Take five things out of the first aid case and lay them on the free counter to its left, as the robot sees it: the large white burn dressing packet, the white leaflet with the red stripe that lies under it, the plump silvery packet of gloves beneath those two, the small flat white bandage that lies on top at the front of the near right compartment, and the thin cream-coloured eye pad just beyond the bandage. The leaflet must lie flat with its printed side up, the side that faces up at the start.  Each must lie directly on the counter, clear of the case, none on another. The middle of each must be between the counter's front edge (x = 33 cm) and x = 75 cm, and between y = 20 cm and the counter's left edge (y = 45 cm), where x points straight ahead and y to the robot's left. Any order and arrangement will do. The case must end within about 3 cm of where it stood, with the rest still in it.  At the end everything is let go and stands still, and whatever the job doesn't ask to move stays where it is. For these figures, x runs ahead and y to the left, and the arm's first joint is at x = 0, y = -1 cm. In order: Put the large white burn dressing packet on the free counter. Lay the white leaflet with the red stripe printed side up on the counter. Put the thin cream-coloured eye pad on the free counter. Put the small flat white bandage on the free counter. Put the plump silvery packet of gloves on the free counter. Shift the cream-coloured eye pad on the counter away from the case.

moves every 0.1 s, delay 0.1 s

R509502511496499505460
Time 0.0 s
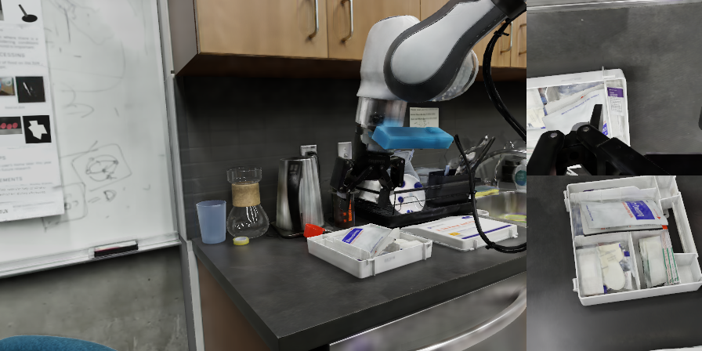C507 R545543415487598516407493464088e636436331

R518504523492498510460
R520504525491498511460
R523505531489497513460
R522506531488496515460
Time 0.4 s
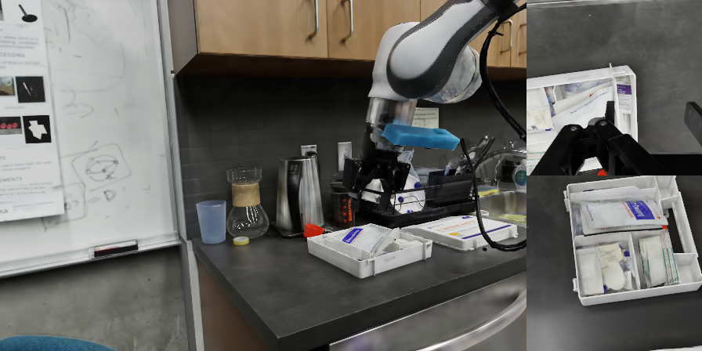C507 R550544421480597510408484465063e637435333

R515506525489496513460
R517506527488495514465
R517505529487495515475
R512502526488495513484
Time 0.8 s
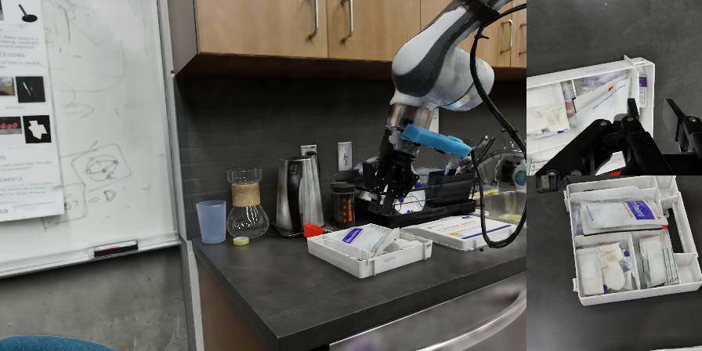C507 R558546429467594499412469465026e638435339

R514502531488495514493
R515502534487495515500
R512502530489495513500
R515503535488495514500
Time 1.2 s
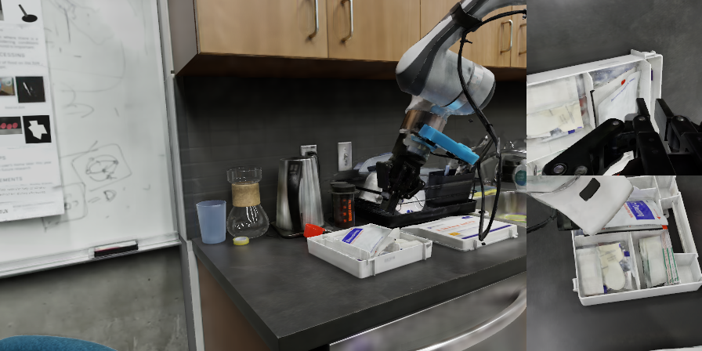C507 R564547436454588487418453467015e637435347

R517504538487495516500
R514503533489496514500
R514510534488496514500
R510515530488495514500
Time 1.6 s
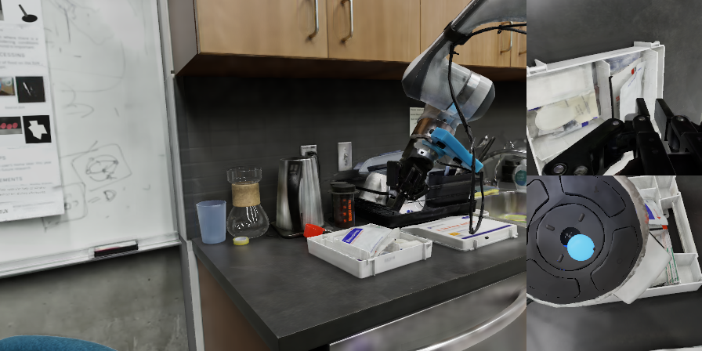C507 R571549444443579476426439471015e633436359

R506515525490495513500
R502518521491496511500
R498518515493497510500
R495515510494497508500
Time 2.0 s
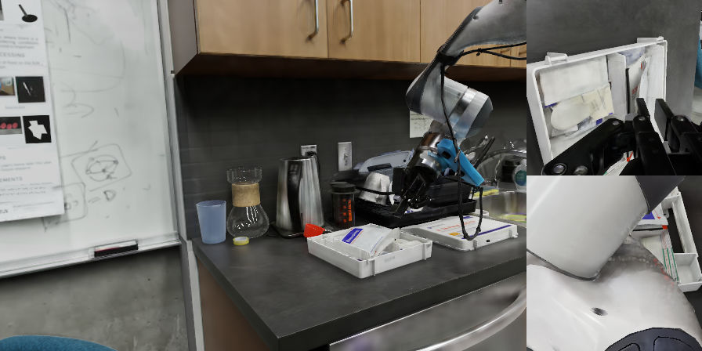C507 R574554449436569467435428476015e627440371

R495512508495498507500
R496508508496498507500
R497506508496498507500
R497505507497499506500
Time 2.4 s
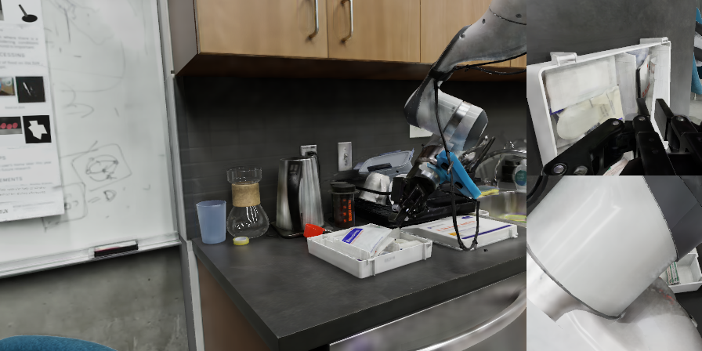C507 R573559449433564463439424478015e624443378

R498506507497499506500
R497505507497499505500
R497502506498499505500
R497499507499499504500
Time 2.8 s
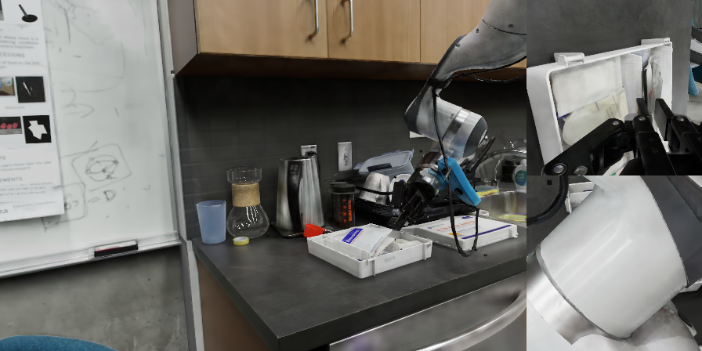C507 R573561449431561460442421480015e623445382

R497497507499499503500
R498495506
R498495506
R498497505
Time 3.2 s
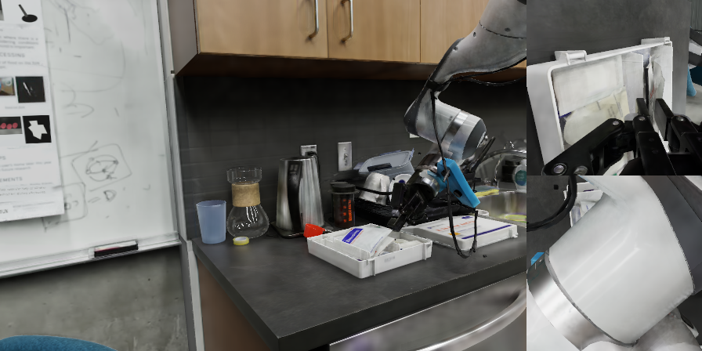C507 R572561450431560459443420480015e622446383

R499499504
R499501502
hold
hold
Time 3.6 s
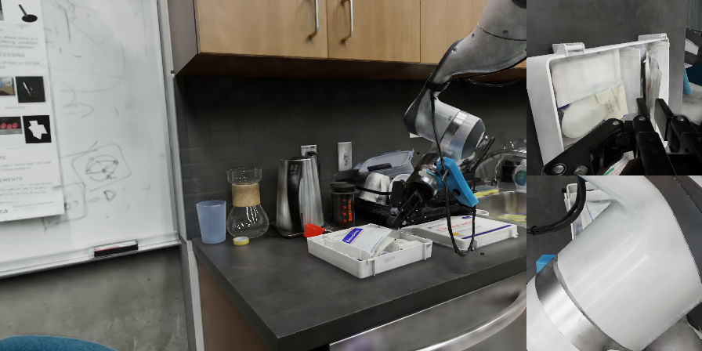C507 R572561451430558459444419481015e622446385

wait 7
R494499495
R488500491
R484500489
R487501489
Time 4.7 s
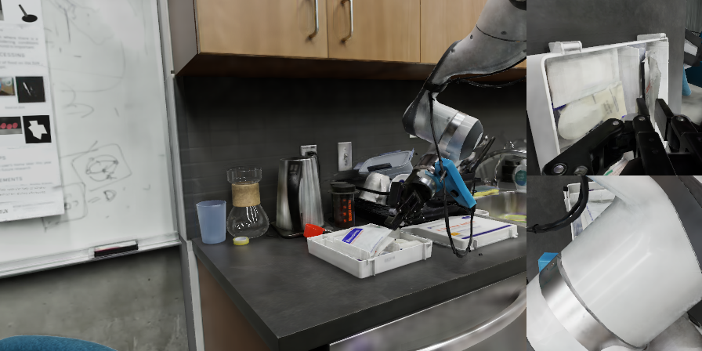C507 R570561451430558458445419480015e621447385

R488501489
R490502491
R490501491
R490501491
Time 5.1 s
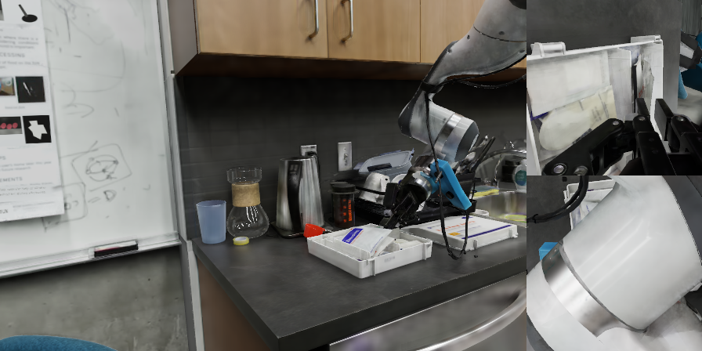C507 R567561449430557457446418480015e621446385

R490501491
R490501491501502498500
R492501492501502498500
R495501494501502497500
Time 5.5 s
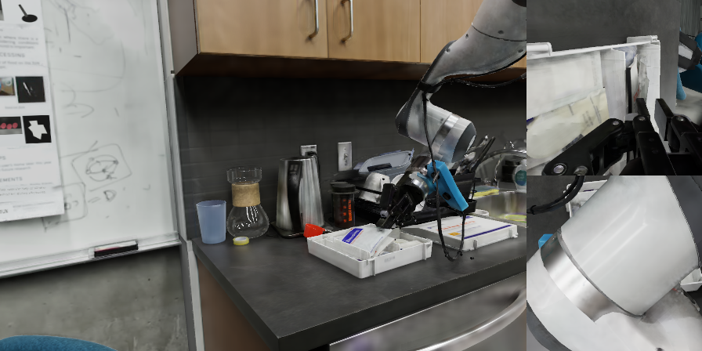C507 R564561448429556457447418480015e620446384

R497501495501502497500
R499501496501502497500
R499501495501502497500
R499501495501502497500
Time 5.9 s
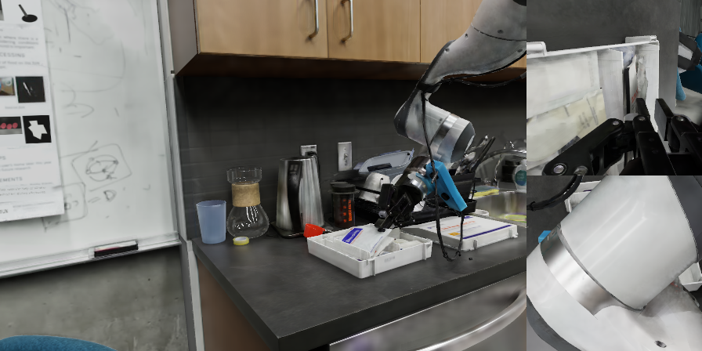C507 R563561447430557457447418479015e620446383

R499500495
R500500496
R501499498
hold
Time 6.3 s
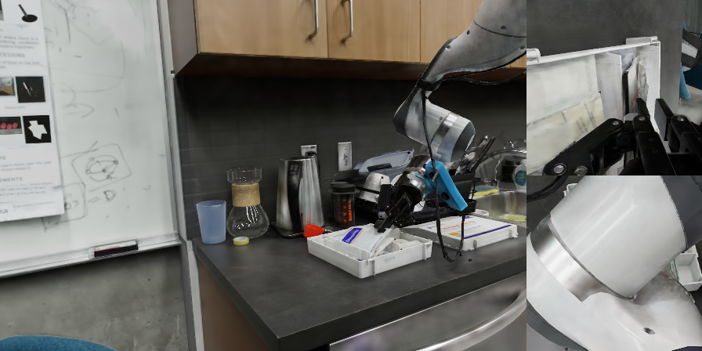C507 R563561446430558459445419479015e620445382

R502501501
R502501501
R502502501
R501502501
hold
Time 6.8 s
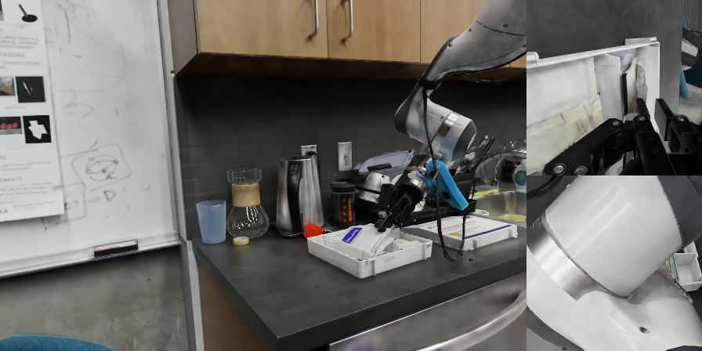C507 R563561446430559459444419480015e621445381

hold
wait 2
R500501500499499500485
R500501500499499500485
R500501501499499500487
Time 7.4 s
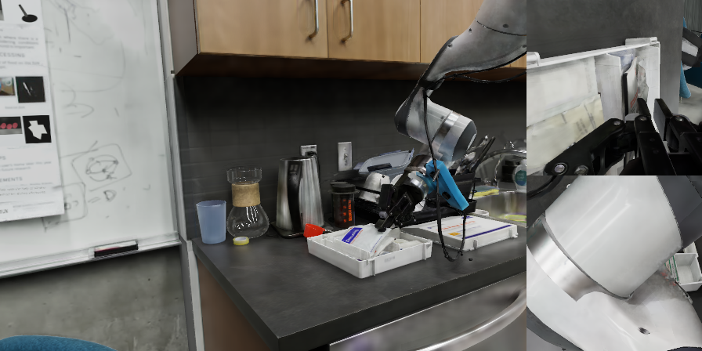C507 R563561446430559459444420480008e621445381

hold
hold
hold
hold
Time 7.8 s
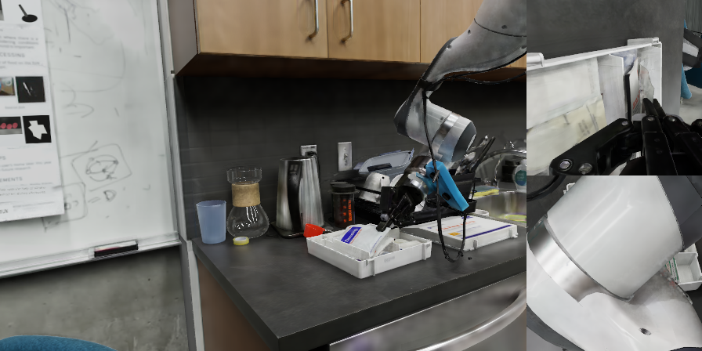C507 R563562446430559459444420480003e621445382

hold
hold
hold
hold
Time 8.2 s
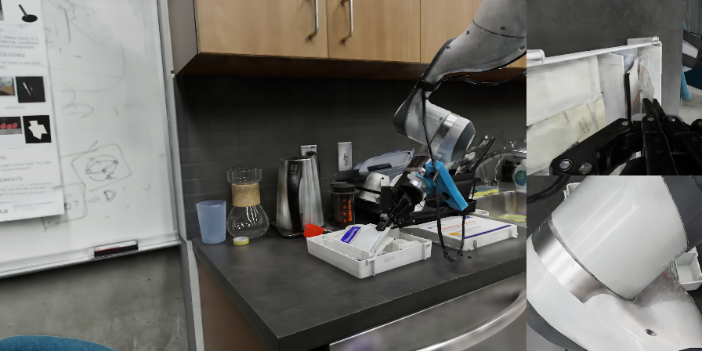C507 R563561446430559458444419480003e620445382

R501484500
R503468500
R504454500
R505443500
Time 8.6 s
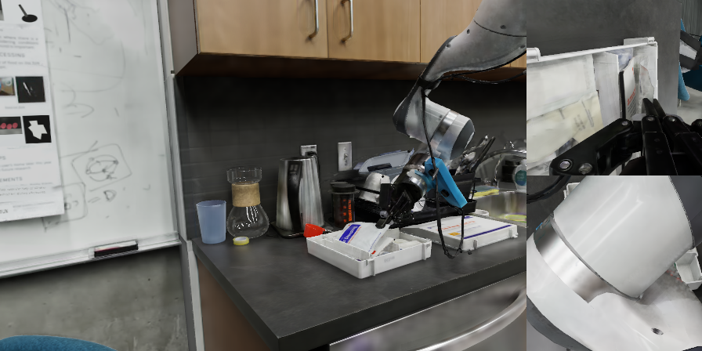C507 R563559447431558457444419480003e621445381

R505455499
R505470498
R504486496
R503496495
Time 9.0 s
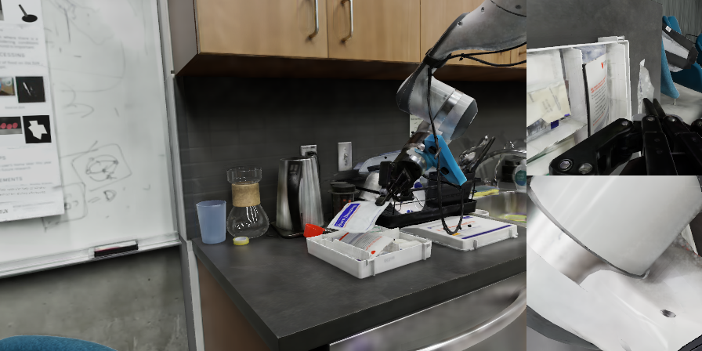C507 R564546448431558458445419479003e624442376

R503500495
R503500495
R503500496
R502499497
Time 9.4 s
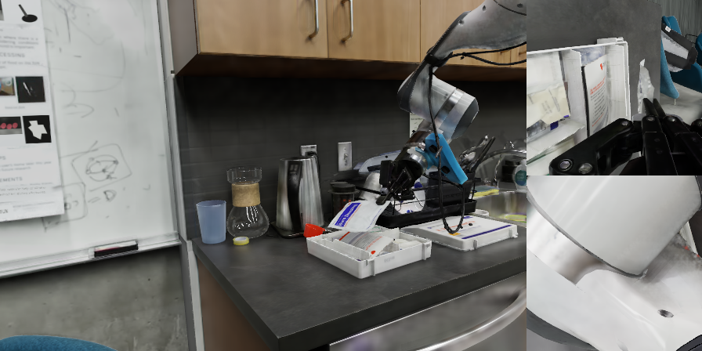C507 R564546447431558458444419480003e625441376

R501498498
R500497498
R499498499
hold
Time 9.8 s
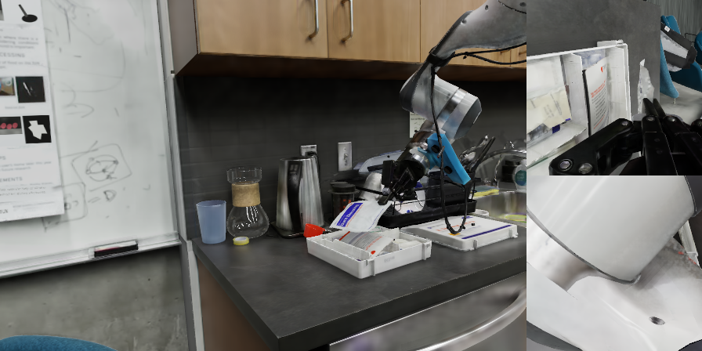C507 R565546447430558458444419481003e625441375

hold
R499502502
R500503502
R500502502
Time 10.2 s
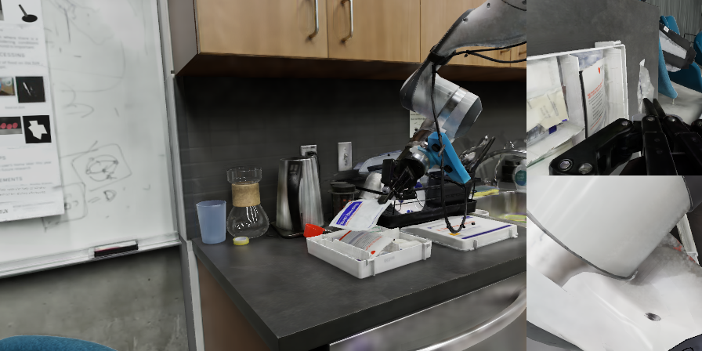C507 R565545446430558458445419480003e625441374

R500502502
hold
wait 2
R489502491501501500497
R477503481
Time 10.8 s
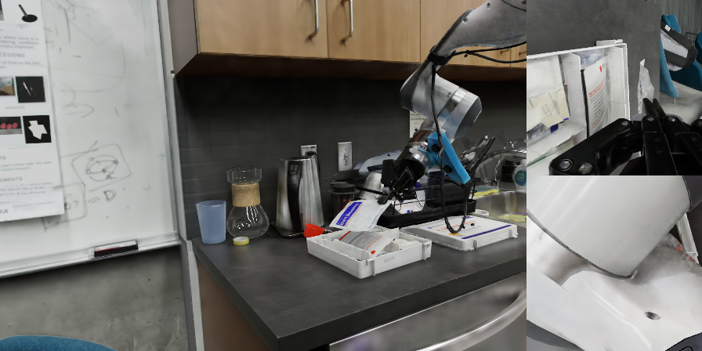C507 R565546446430559458444419480003e625441374

R467502471502502501497
R470499474502502502497
R468496472502503503497
R467495471502503503497
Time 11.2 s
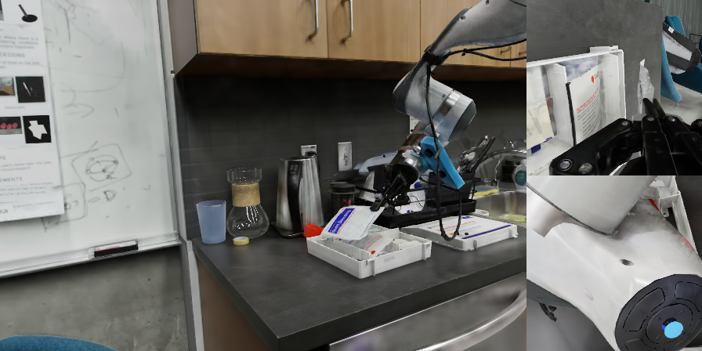C507 R557548440431560459443421478003e625440371

R464496469502504504497
R471496474502504503497
R470497473501504503497
R469497472502504503497
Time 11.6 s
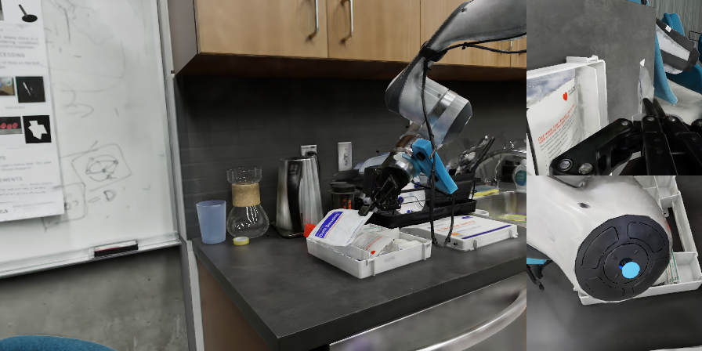C507 R549548433430560461444420477003e626438366

R464497469502504503497
R471497474501503503497
R470497473501503503497
R469497473501503503497
